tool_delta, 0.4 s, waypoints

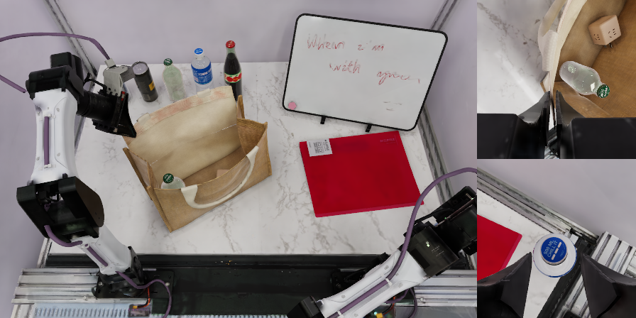R 477 770 261, 75 47 46, 52 0 -85, 55. L -296 730 490, 50 81 30, 82 -33 -48, 7. Camera 970, -3 87 48, 100 4 0

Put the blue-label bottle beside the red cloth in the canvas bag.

R509500510501506501493 L500500500500500500493
